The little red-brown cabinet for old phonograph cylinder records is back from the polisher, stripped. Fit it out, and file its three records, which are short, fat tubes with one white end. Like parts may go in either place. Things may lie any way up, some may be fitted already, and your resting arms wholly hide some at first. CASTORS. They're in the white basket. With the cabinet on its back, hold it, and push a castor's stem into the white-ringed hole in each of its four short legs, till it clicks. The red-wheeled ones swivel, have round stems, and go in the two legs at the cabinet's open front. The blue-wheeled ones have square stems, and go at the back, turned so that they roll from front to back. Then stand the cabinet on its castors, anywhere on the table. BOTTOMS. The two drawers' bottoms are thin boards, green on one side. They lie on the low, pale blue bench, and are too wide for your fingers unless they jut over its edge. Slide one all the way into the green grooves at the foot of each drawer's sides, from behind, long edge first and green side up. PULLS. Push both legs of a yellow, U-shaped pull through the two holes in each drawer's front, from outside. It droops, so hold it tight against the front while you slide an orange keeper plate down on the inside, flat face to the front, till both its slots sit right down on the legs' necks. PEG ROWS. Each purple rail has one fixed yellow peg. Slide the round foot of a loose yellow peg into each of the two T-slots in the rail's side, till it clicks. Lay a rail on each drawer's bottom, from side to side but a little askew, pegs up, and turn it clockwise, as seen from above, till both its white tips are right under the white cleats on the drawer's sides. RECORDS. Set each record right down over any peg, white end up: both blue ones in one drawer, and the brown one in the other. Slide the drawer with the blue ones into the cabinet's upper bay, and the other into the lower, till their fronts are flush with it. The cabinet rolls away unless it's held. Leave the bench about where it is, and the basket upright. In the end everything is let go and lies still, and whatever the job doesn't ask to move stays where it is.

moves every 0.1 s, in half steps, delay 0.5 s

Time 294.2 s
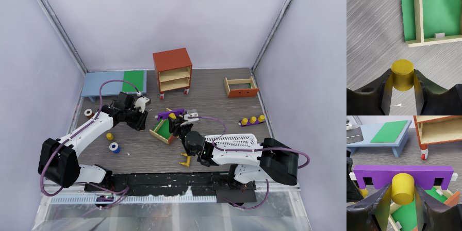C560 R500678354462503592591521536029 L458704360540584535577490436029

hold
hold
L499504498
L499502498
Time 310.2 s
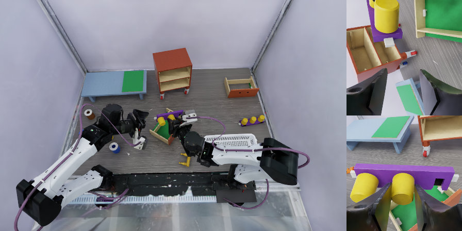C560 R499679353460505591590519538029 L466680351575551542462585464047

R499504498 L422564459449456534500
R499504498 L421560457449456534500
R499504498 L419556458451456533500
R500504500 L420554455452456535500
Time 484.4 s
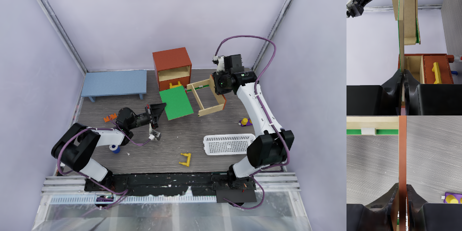C560 R552670389483579559594495533008 L488679367595493531503599512004

R501504497 L500496500
R501504497 L500496500
L500496500
L500496500
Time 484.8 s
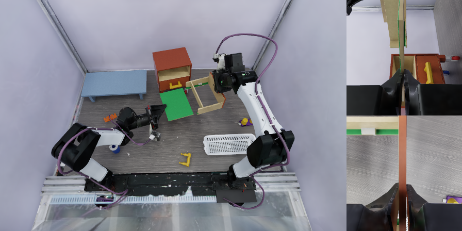C560 R551668390482577561595497532008 L488682367595497532501600508004

L500496500
L498496501
L500496500
L500496500
L500496500
L504494500
L507496501
L512496501
L513496505
L515496504
L516492506
L514486507
L510484507
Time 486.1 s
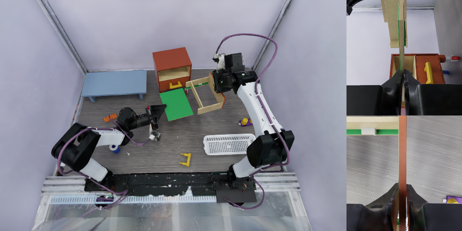C560 R551668390482577561595497532008 L488682367595497532501600508004

L508482507
L506482508
L506482508
L506480508
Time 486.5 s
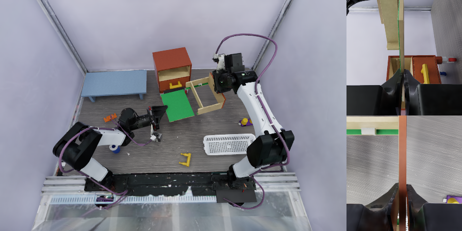C560 R551668390482577561595497532008 L490684367595498531500600506004

L508482507
L505484506
L503492503
hold
hold
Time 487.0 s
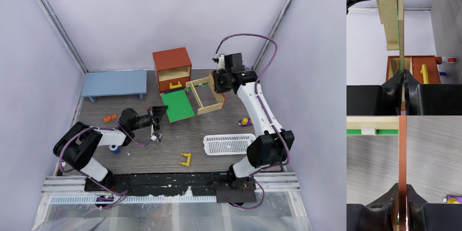C560 R551668390482577561595497532008 L490684367595498532500600506004

hold
L503502501
L507504501
L507504501
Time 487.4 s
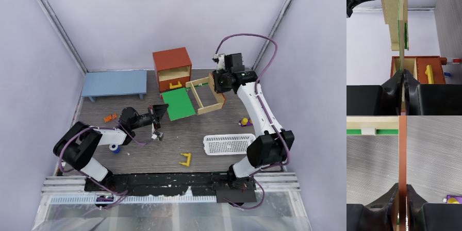C560 R551668390482577561595497532008 L491682368595496532501600508004

L504500500
L500496500
L498494501
L500494500
L498494501
L500494500
L500496500
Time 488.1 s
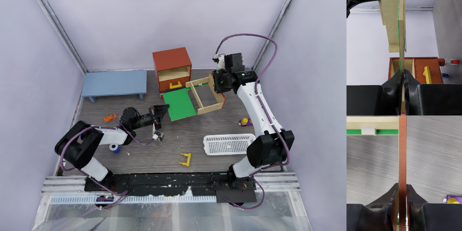C560 R551668390482577561595497532008 L492683368595497532501600507004

L500496500
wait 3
L501498502
L503498503
L506500504
L508502503
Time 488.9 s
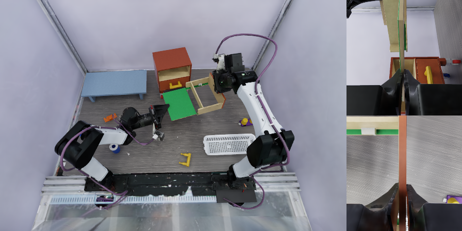C560 R551668390482577561595497532008 L492682368595496532501600508004

L510506502
L512510501
L509510500
L506508499
L504508500
R496500500 L503506501
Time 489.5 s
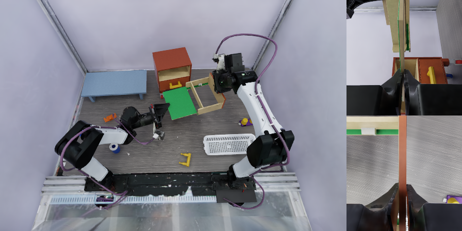C560 R551668390482577561595496532008 L492681368595495532502600509004

L504506500
L504506500
L504506500
R496500500 L503506501
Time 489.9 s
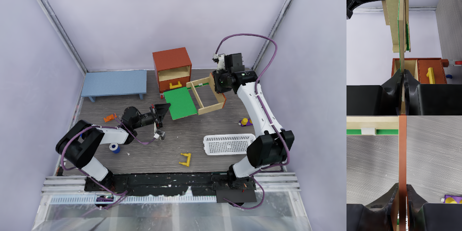C560 R551668390483577561594495532008 L493681368595496532502600509004

R496500500 L502506499
R496500500 L502506499
R495498498 L502504499
R495498498
R495498498
R495498498
R495498498
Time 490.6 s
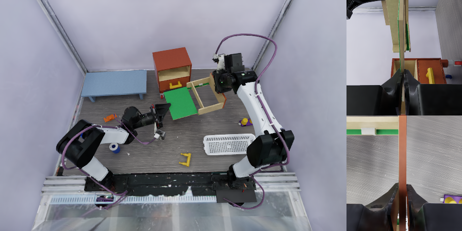C560 R552669390484578561594494532008 L494682369595496532501600509004

R495498498
R495498498 L495504498499502498497
R495498498 L492504497
R496498500 L489504494500502496497
R496498500 L484506494
R495498498 L481510493
R495498498 L479516492
R496498500 L480520489497502499497
R496498500 L481520491
R496498500 L482522490494502501497
L485522491494502501497
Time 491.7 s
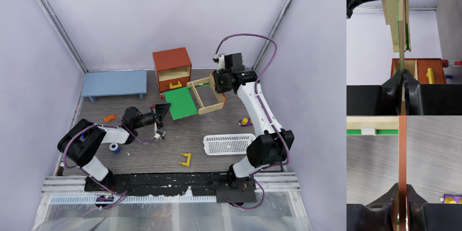C560 R552669390484578561595495532008 L494682369595495532502600509004

L485522491492502501497
L485522491492502501497
L485522491493502503497
L488520492495502502497
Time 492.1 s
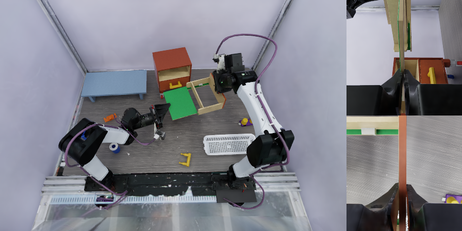C560 R552669390483578560595496532008 L493682369594493532504599511004

R506498504 L490514493
R513498505504500494493 L494512496
R518498505504500494493 L497512497
R518498505503502492493 L497512499
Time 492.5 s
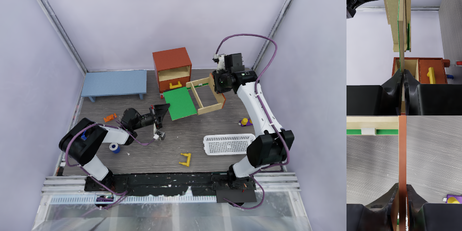C560 R551669390482578560595498532008 L492682368594493532504599510004

R518498505503502492493 L499512498
R516498506504502494493 L497510499
R516498506504504494493 L498510501
R512498503502504495493 L499506503
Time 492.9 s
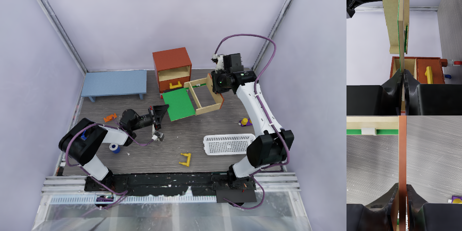C560 R549669390479578559594500533008 L491683368595493531505599509004

R511498504 L500502504
R508496503 L500500504
R506496504 L500498504
R503496503 L500498504
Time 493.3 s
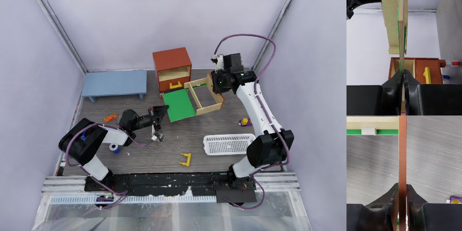C560 R549669390479578559594499534008 L491684367595494530504600509004

R501496502 L500498504
L500486504
L500480504505498496497
L499480503506498495497
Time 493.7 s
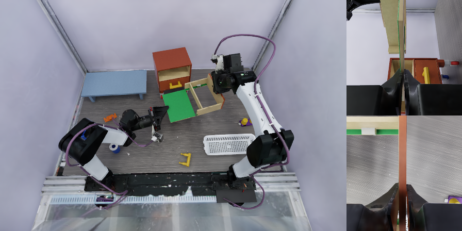C560 R550669390481578560594497534008 L491685367595495530503600509004

L499480503506498495497
L501482502506498495497
L501482502507500497497
L502486499505500498497
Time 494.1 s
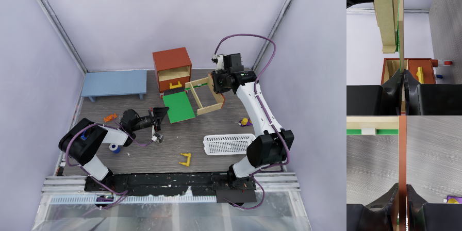C560 R550669390482578560594496534008 L491687367595497530501600505004

L502490499
L498502495501502502497
L494512492500504504497
L492514493498504505497
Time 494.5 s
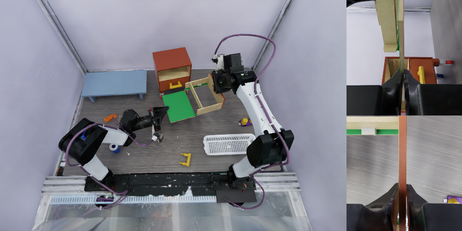C560 R550669390482578560594496533008 L491686367595496531502600506004

L488514492498502505497
L488512492496500506497
L489506490
L489500490499500503497
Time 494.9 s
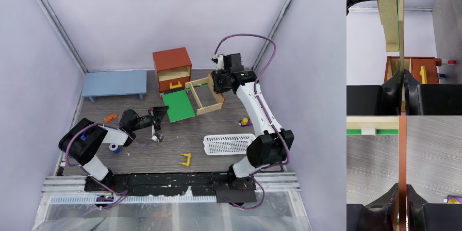C560 R550669390482578560594497533008 L491685367595495531503600506004

L488496492
L489498494499500503497
L490498493
L494500492
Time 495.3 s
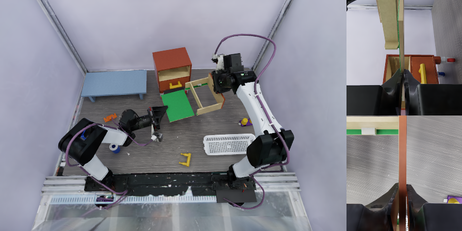C560 R550669390482578560594497533008 L490686368595496532502600506004

L495508494
L497514493
L498516495
L496516495
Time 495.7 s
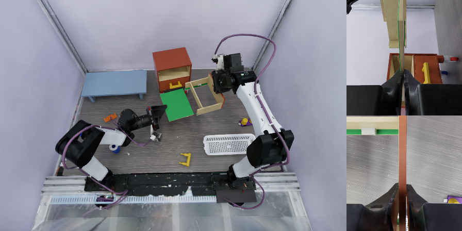C560 R550669390482578560594497533008 L489683368594495533503600507004

L498514495
L498508495
L499504494
L500500496
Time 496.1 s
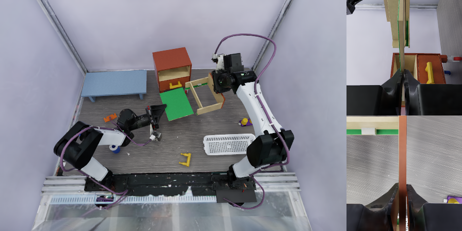C560 R550669390482577561594497533008 L489682367594494533504600508004

hold
hold
hold
hold
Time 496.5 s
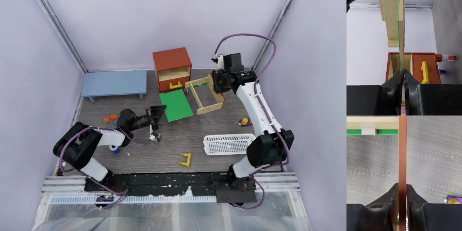C560 R550669390482577561594497533008 L488684367594496533502600506004

L503500501
L508500503
L511498504
L513498505
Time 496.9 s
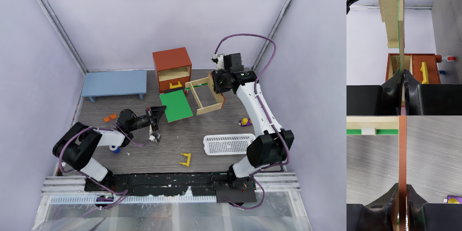C560 R550669390482578560594497533008 L488684366595497532502600506004

L518496505
L520492504502500499497
L519492507
L519492507
L515492509
L513492509
L513492509
L513494509
L508498507
L504504505
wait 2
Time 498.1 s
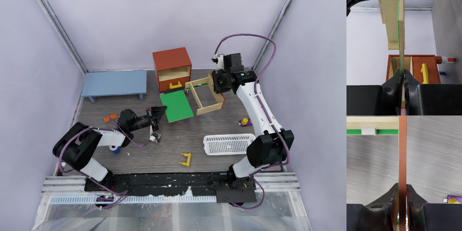C560 R550669390482578560594497533008 L489683366595496532502600506004

hold
hold
hold
L502498499
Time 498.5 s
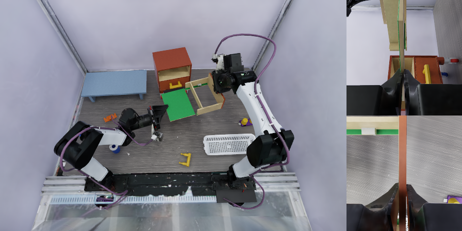C560 R550669390482578560594497533008 L490683367595496532502600507004

L503500501
L505498502
L506498504
L507498501
L505498502
L505500502
L506500504
L509500505
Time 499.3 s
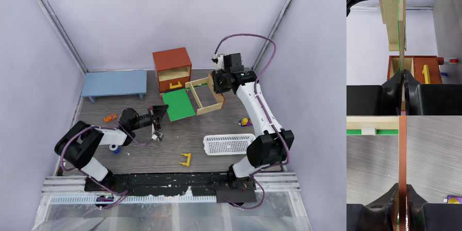C560 R550669390482578560594497533008 L491683367595496532502600506004

L508502503
L505502502
hold
hold
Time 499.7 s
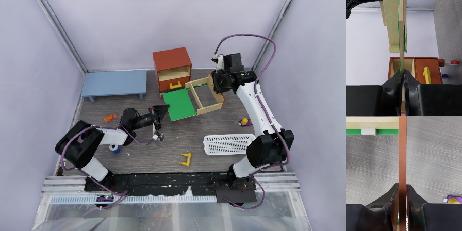C560 R550669390482578560594497533008 L492683367595496532502600507004

hold
L498500505
L496500506
L496500506
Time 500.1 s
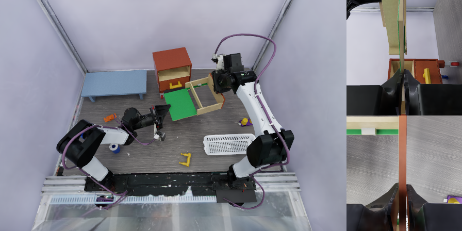C560 R550669390482578560594497533008 L493683368595496532502600507004

L495500504
hold
hold
hold
hold
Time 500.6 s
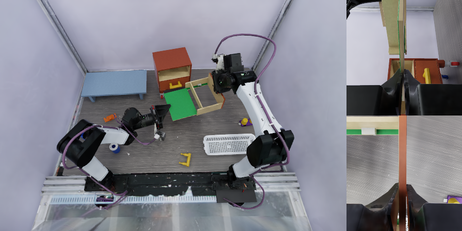C560 R550669390482578560594497533008 L493683368595496532502600507004

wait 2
L499500503
hold
L503502501
L504502500
L509500500
L512500501
L514500502
L516500502
L520498500
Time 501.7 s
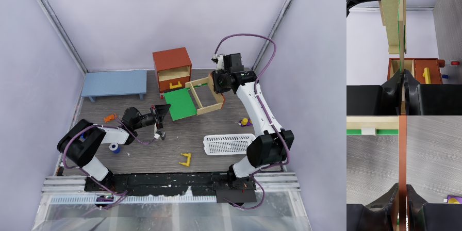C560 R550669390482578560594497533008 L493683368595496532502600506004

L519496498
L516496497
L512498497
L507498497
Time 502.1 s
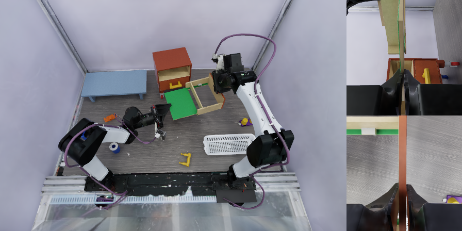C560 R551669390483578561595496532008 L494683369595496532502600506004

L507500497
L507498497
L507500497
L505498498
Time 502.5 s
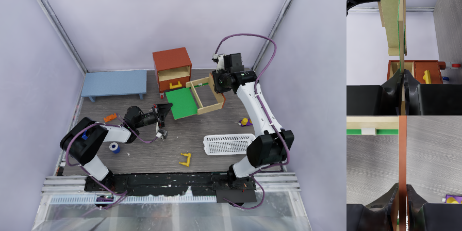C560 R551669390483578561595496532008 L496683370595496532502600507004

L504498498
hold
hold
hold
L513500505
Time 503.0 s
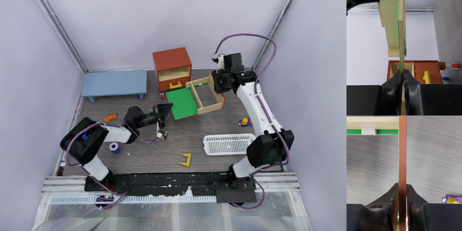C560 R551669390483578561595496532008 L496683370595496532502600507004

L527502512500498500497
L541504517
L545504517
L543504518
L542504516
L542506516
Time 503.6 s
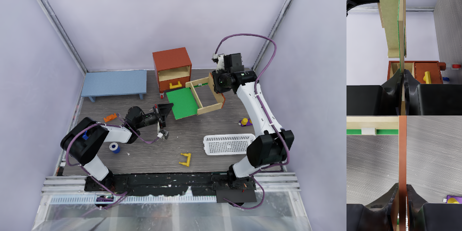C560 R551669390482578561594496533008 L497683370595496532502600507004

L542506516
L542506516
L544506515
L541506512
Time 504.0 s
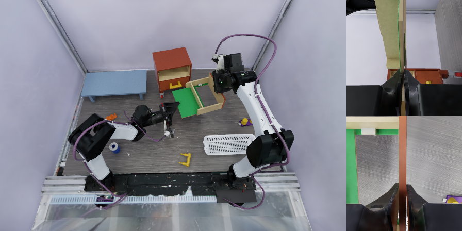C560 R551669390482578561594496533008 L505683372595496532502600507004

L536506512
L528506509499498503497
L517506508
L513506505
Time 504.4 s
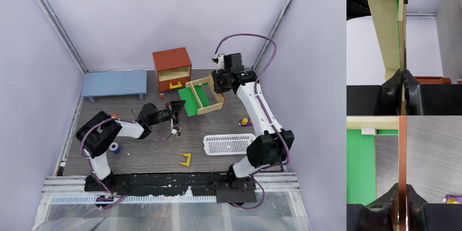C560 R551669390482578561594496533008 L512683374594496532502600507004

L513506505501500502497
L516506506
L518504505
L518504505
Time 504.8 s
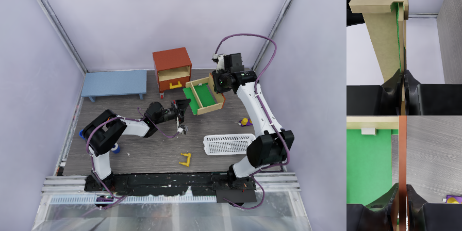C560 R551669390482578561594496532008 L518683376594496533502600507004

L514504502
L510504502
L504504500
R497502499 L504504500
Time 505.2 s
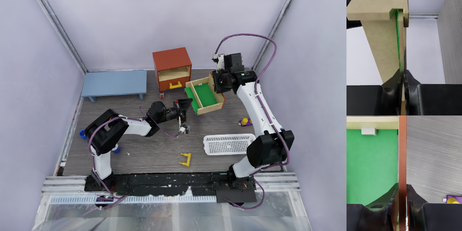C560 R551668390482578561595496532008 L521683377594496533502600507004

R497502499 L504504500
L504504500
R497502499 L504504498
R497502499 L504504498
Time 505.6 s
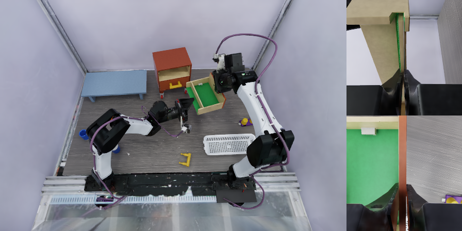C560 R551668390483577561595496532008 L522683377594496533502600507004

R497502497 L502504499
R497502497 L502504499
R495502498 L502504499
R495502498 L502504499
R495502498
R495502498
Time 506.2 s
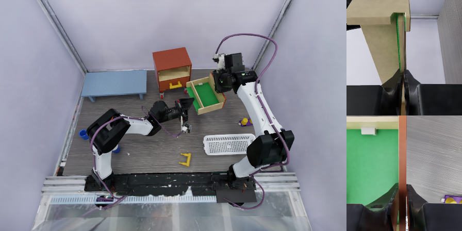C560 R552668390483577561595495532008 L522683377594496533502600507004

R495502498
R495502498
R495502498
R495502498 L504504498502502499497
R495502498 L506506499504504498497
R497502499 L504508500
R495502498 L502510499500502500497
R493502499 L504506498
R493502499 L505504498
R493502499 L505504498
R493502499 L505504498
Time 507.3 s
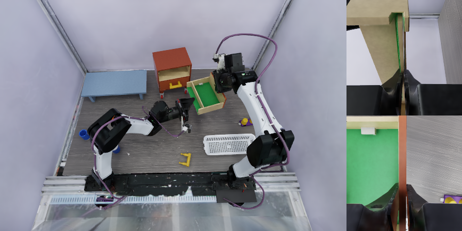C560 R552668390484577561595494532008 L523683378594495533502600509004

R493502499 L505504496
R493502499 L505504496
R493502499 L505504496
R493502499 L505504496
R493502499 L505504496
R493502499 L505504496
R493502499 L505504496
R493502499 L504504498
R493502499 L503504497
R493502499 L503504497
